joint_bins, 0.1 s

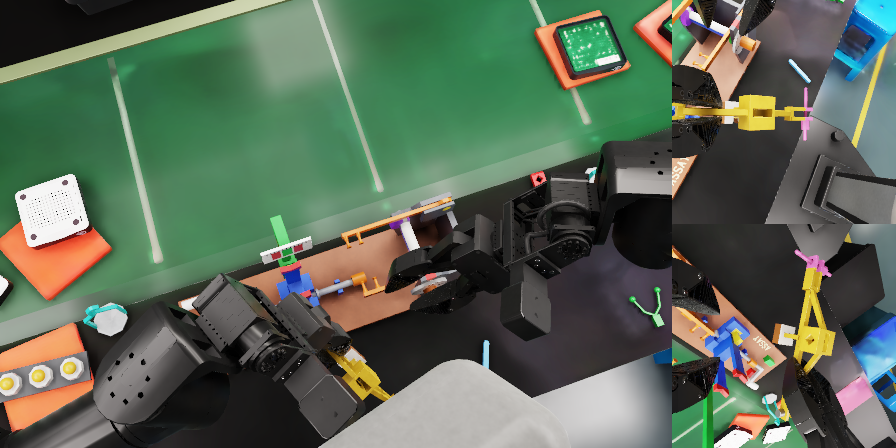R joints -55 -80 75 -129 0 -16 44, 294 -103 230, 1 68 -73, 60 58 55, 43. L joints -48 44 -63 -138 -18 18 -89, 251 4 236, -14 -33 -93, -41 88 -25, 8. Camera 153 38 1142, 28 -9 -96, -32 -95 0

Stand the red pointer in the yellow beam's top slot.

119 124 136 142 146 110 127 120 128 128 128 128 128 128 128 0
